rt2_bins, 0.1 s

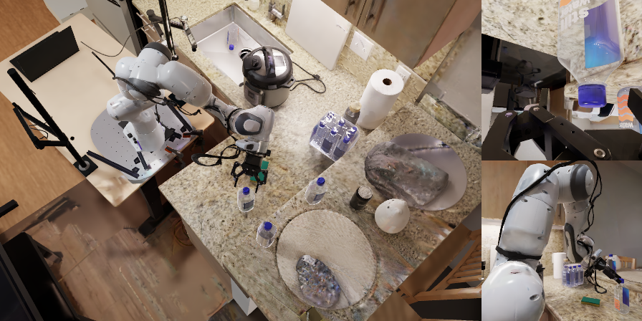R 36 -597 324, -73 -32 -60, 42 -91 -4, 85. Camera -447 -997 1784, 35 31 -89, 67 -74 0

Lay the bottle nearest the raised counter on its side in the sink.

0 128 128 128 128 127 128 129
